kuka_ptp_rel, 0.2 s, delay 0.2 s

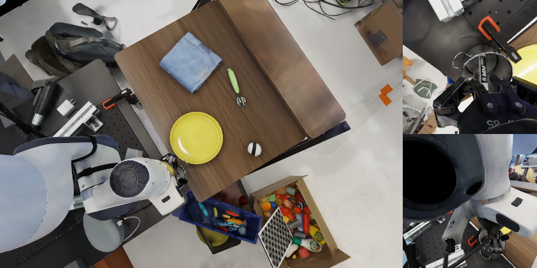R joints -22 12 -10 -162 -21 183 32, 340 -189 85, 10 -9 -99, 68 73 0, 30. Camera 429 -213 906, 7 12 -99, 86 -52 0

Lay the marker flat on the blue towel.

PTP_REL {A1 0.50, A2 0.00, A3 -0.33, A4 0.01, A5 0.13, A6 -0.03, A7 0.38}
GRIP(0.0)
